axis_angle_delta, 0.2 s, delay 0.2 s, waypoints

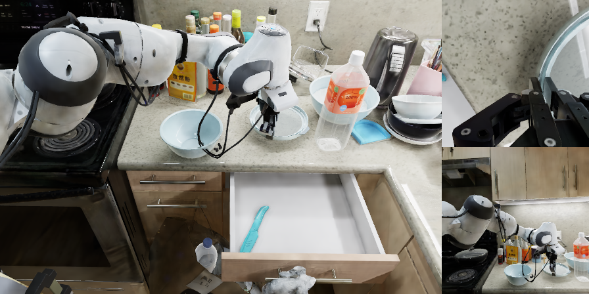R 756 -258 41, 15 -5 -99, 99 -4 15, 11. Camera 33 -372 655, 68 26 -68, 35 -94 0

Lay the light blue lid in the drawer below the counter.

position: -0.9 0.4 1.4; rotation: 0.26 0.94 -0.21 1.1; gripper: 0.0
